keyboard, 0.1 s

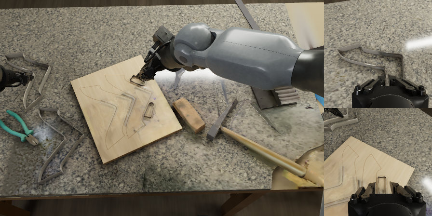R -71 778 547, -50 82 29, 50 0 86, 35. L -455 832 568, 9 82 56, 99 0 -16, 11. Camera 856, 0 88 47, 100 0 0

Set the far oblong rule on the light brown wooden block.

L> d13 r11 s6
